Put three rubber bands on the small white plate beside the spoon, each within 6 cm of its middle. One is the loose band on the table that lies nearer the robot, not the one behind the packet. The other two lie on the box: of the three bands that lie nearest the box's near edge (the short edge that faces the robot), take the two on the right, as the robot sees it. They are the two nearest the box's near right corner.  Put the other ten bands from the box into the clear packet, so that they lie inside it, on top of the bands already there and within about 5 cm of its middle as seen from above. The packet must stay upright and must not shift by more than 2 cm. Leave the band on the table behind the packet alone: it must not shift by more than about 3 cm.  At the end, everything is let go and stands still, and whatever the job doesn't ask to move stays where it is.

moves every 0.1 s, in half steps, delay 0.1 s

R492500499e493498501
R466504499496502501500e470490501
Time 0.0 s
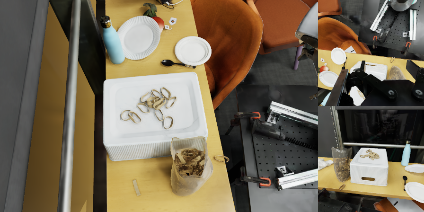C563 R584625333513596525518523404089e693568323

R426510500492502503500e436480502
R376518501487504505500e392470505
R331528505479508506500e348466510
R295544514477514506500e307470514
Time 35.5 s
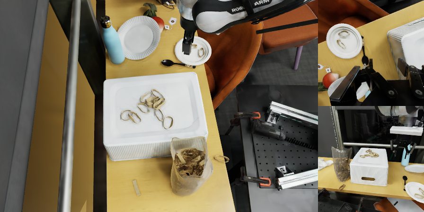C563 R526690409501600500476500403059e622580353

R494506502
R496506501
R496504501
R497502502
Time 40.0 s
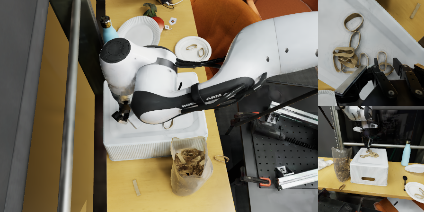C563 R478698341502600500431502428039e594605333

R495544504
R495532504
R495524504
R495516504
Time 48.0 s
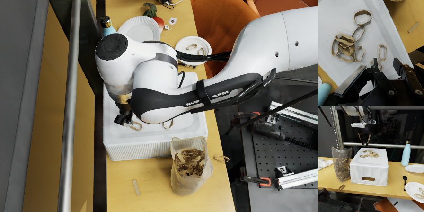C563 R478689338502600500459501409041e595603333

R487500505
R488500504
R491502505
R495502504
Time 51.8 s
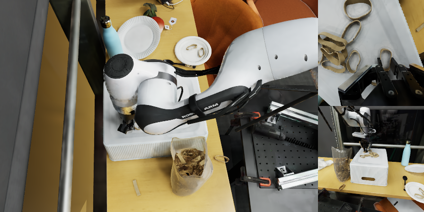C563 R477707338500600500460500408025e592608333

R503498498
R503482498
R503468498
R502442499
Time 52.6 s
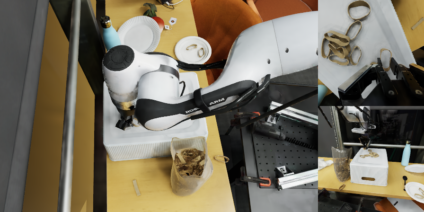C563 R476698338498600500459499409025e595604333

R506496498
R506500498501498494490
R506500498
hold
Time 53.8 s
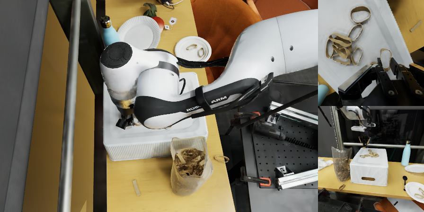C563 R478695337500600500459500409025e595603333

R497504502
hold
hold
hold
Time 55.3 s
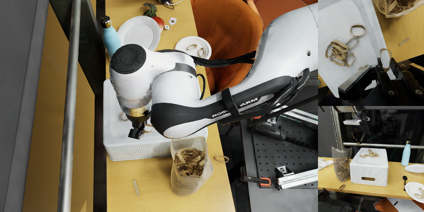C563 R488683325501600500478500403025e604590329

R594478457500480503490
R588484457500480503490
R587490455501482504490
R585494453499482506490
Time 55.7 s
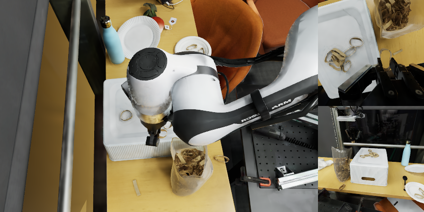C563 R498679319502600500488500401025e613582328

R587496452499482506490
R588498454499480506490
R587504455499480506490
R585510453499482506490
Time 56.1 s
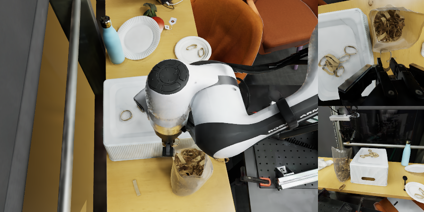C563 R507678312502600500498500400025e619577326

R578526460499482506490
R570542466499482506490
R556558477499486506490
R540568486498492504490
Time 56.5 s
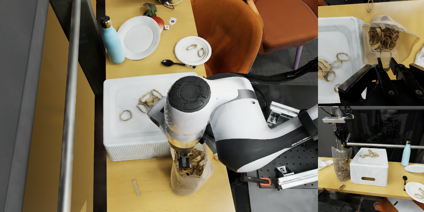C563 R516682306502600500507500400025e624574325

R529574495499496506490
R519576498
R513580497
R510582497
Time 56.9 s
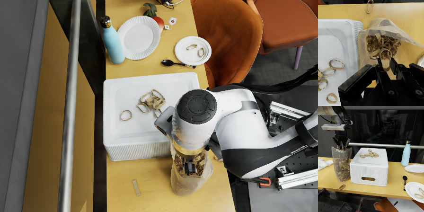C563 R519692305502600500510500400025e623574325

R508574497
R506564498
R504542499
R504522499
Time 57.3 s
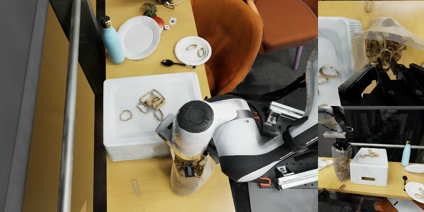C563 R519702305502600500511500401025e619577325

R506510498
R506504498
R506502498499504506514
R506502498499504506506
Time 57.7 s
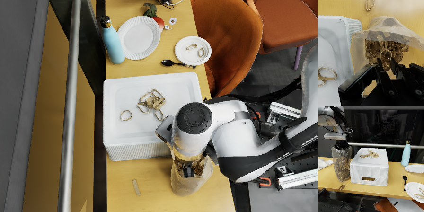C563 R519704305502600500511500401025e618578325

R509502498500504503506
R510500500
R508498501
R506494501
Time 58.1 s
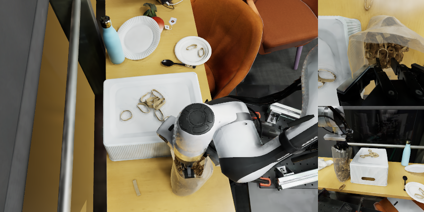C563 R519705305500600500510499400031e618577325

R506492501
R503494500
hold
hold
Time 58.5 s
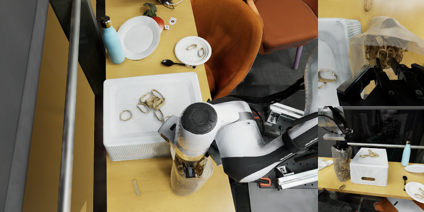C563 R520704305500600500509500400031e619577325

hold
R503484500
R504462499
R503426500
R504396499500498497500
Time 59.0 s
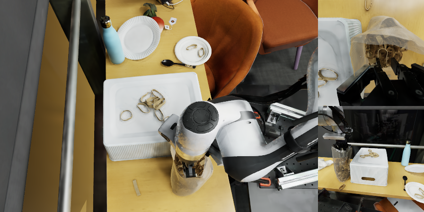C563 R520702305499600500509500400031e621576325

R490376487500494497500
R472368477498492497500
R450376463496490495500
R436392454495488494500
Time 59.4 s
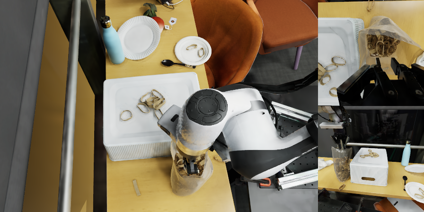C563 R518685304497600502511502401031e627572324

R446432461495490494500
R462470471494492492500
R475500481494494492500
R483514488495496491500
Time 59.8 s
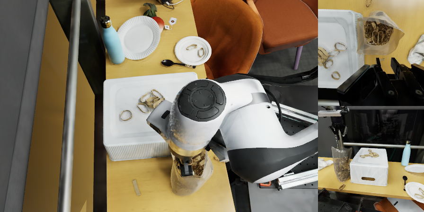C563 R513672300496600502513503401031e627572323

R484514490495496491500
R487510490494496492500
R484504490495496494500
R487498490495498497500
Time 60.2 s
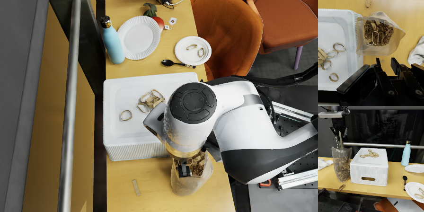C563 R512674300499600502514502401031e625574324

R491492492
R496492495
R502494499
R503496500
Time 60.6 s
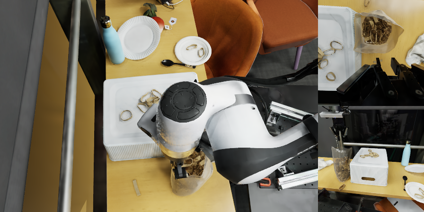C563 R510674299501600500515500401031e622575324

R504500502
R505500503
R505500503
R505500503
R505500503
R505500503
R505500503
R505500503
R498500507e501500502
R475502517498496501500e484510505
R444504536498492501500e459526509
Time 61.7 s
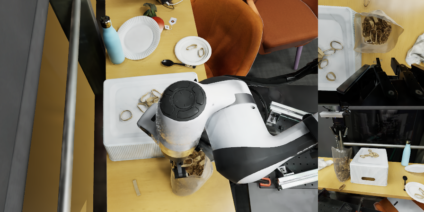C563 R510674299501600500515500401031e622575324

R407510560497490502500e430548514
R372520583496486501500e399576521
R352536603497484500500e376602526
R343552618496482498500e364626530
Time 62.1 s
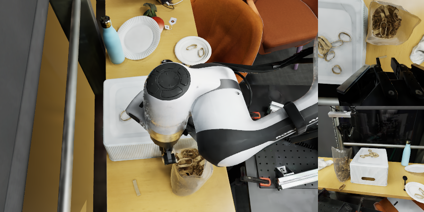C563 R501673309499600499520499402031e617579326

R347564625499482498500e365644532
R358570627500480500500e372654531
R374570619502480499500e388654529
R396564604503482500500e406648526
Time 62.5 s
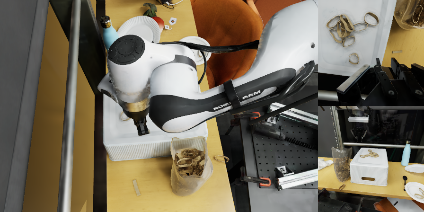C563 R484681329500600498528498404031e602593332

R417552583503484500500e425630518
R436538555504488502500e446602509
R455522527504492502500e463574501
R468510507
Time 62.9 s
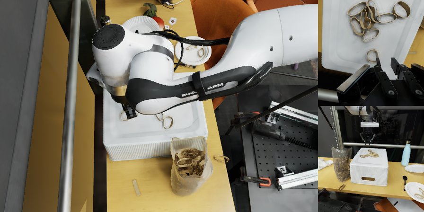C563 R475689342501600498535498406031e593607336

R477502500
R482500496
R485502497
R486506495
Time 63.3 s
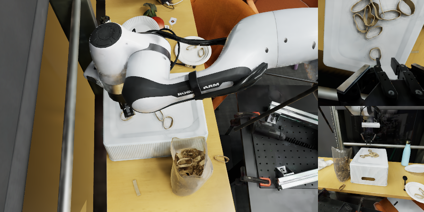C563 R473688343500600498536498407031e592610336

R486508498
R488506501
R492502506
R496498508
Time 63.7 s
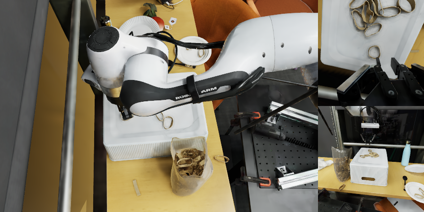C563 R471690342500600499537499407031e590612335

R501496507
R502496506
R504496505
R504498502
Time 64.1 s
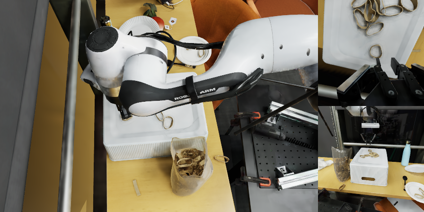C563 R471689343500600500536500407031e590613335

R504500499
R504500499
R504500499
R504500499
R504500499
R504500499
R504500499
R504500499
R504518499500502500487
R503538498500502500487
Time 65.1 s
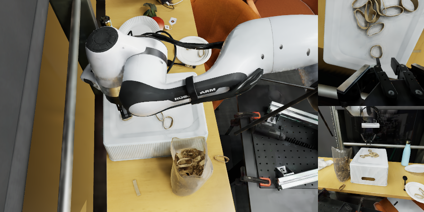C563 R471690343500600500537500407029e590613335

R500554497500502500489
R494564499
R488564501
R484564502
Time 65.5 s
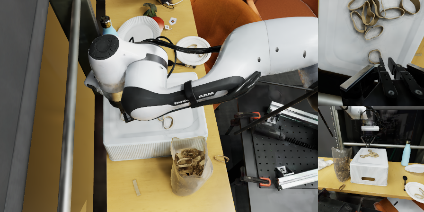C563 R473696342502600500537499407017e590614335

R484556502499502506500
R482550504499502506500
R482538504501502507500
R482530504501502507500
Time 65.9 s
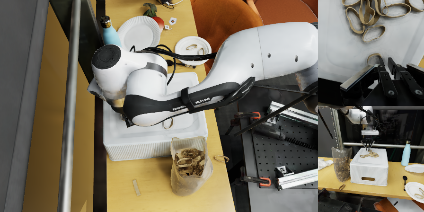C563 R473704342503600500537499407017e589616335

R482520504499502506500
R484512505499502506500
R485506504499502506500
R488504504499502506500
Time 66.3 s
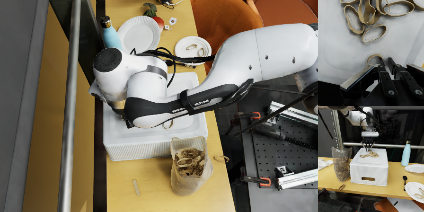C563 R473706342503600500537499407017e589616335

R488504504499502506483
R488504504499502506483
R488504504499502506487
R488504504499502506500
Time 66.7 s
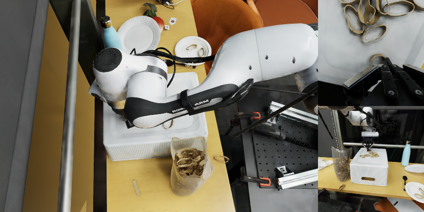C563 R473706342502600500537499407003e589616335

R490502503
R492502503
R496502501
hold
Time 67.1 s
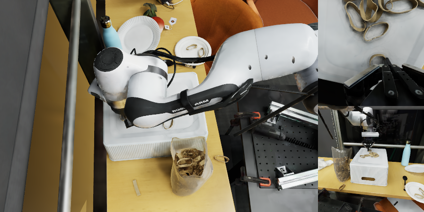C563 R471706343500600500537500407002e589616335

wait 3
R500486500
R500470500
R500444500
R500420497
R503428495
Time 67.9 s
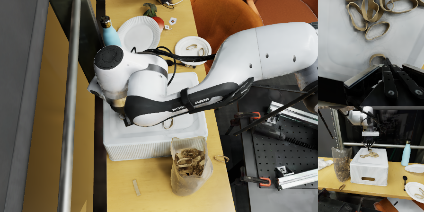C563 R471704343499600500536500407002e589616336

R508446494
R509468493
R511484491
R509490493
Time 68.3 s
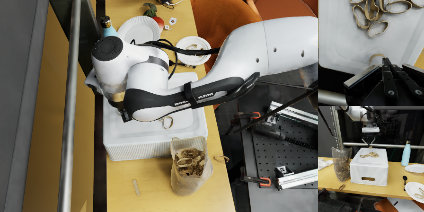C563 R470697344498600500536501407002e590613335

R509490493
R505488491
R501490492
R498494494
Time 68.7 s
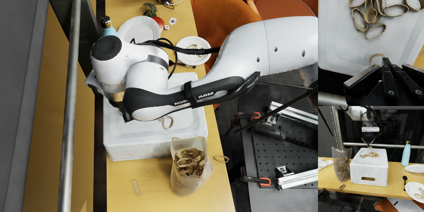C563 R472696343500600500536500407002e590613335

R498498497
hold
R497504500
R497506500
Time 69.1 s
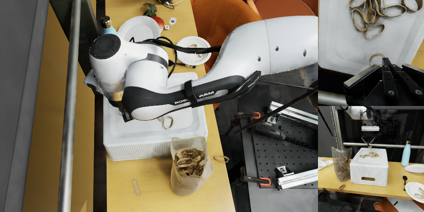C563 R472695343500600500537500407002e590613335

R497506500
R497504500
R497504500
hold
hold
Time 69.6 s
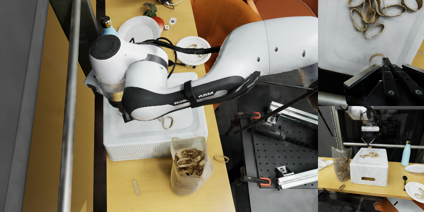C563 R472696343501600499536499407002e590613335

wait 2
R520482484502506499499
R543464467502514496499
R574438445504522492499
R604416431506528488499
R616414434506526485499
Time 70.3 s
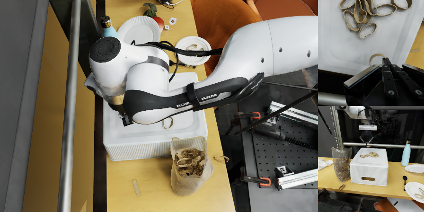C563 R473692337501600499530499405002e592610334

R619422445506524485499
R615442458505522486499
R609460468506522488499
R606474470504520489499
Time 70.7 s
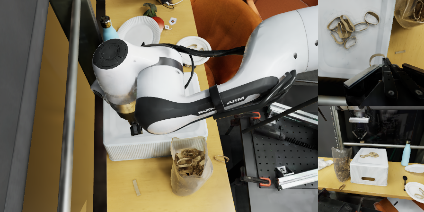C563 R484681327506600500520499402002e598598329

R605482469504520489499
R604488464504518489499
R604490464504518489499
R603492463504518489499
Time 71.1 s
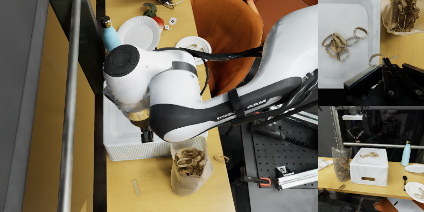C563 R493679321510599500511499401002e604590327

R603494463503520490499
R603494463503520490499
R603496463504518492499
R600496462504518492499
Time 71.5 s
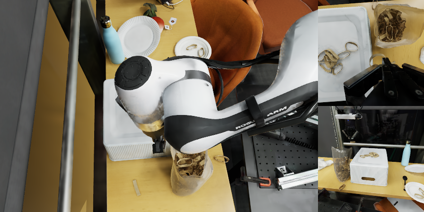C563 R503678314515599499503498400002e609585325

R599496461504518492499
R598502464502518493499
R600510465502518493499
R596526473502518493499
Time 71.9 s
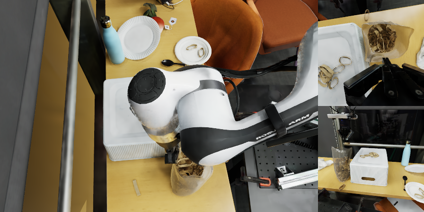C563 R513678307519598498495499400002e614581324

R589538481502518496499
R579554491502516499499
R571562500502512499499
R566568507503508500499
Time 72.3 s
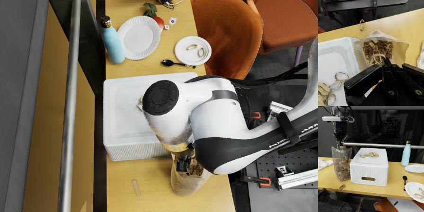C563 R521684303523597496488499401002e618578323

R560570509501506502499
R553570509
R549570510
R539562510
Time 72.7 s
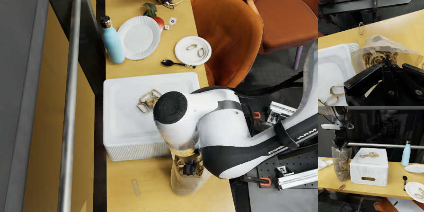C563 R527694303523597496486499401002e618578323

R533556510
R525540509
R521524507
R518514506
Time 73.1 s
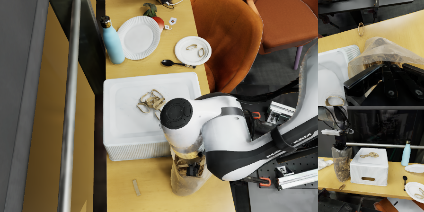C563 R529701304523597496485499401002e617578323

R515508506
R515506506502502503514
R516506508502502503506
R518506506
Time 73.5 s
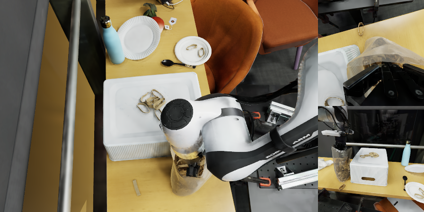C563 R529702304523597496485499401008e617579323

R515500506501500502495
R512494506
R507490505
R502492503
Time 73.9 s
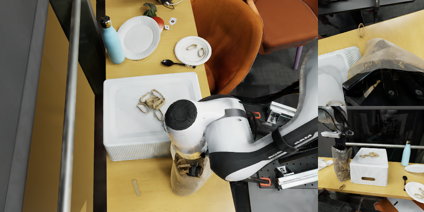C563 R531703304522597496484499401007e618578323

R501496502
hold
R497504500
R497504500
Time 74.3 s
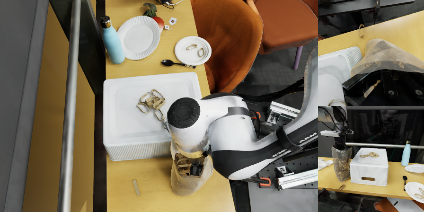C563 R531702304522598496484499401007e620577323

R497478500
R497454500
R472416494502504503500
R451384490503510508500
R423374502505522516500
R404376517507532522500
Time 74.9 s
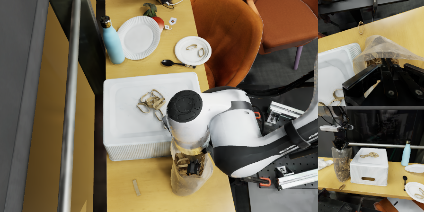C563 R527692304517599496481499402007e622575323

R396392536511538524500
R391406549513540523500
R418442539510528515500
R448470521506516508500
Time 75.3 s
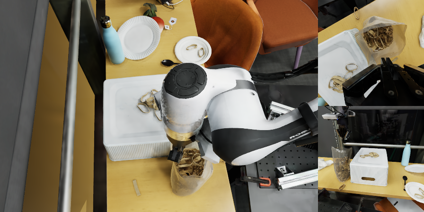C563 R513675308502600498464499407007e625573324

R472494507504508502500
R480504500
R482506499
R483506498
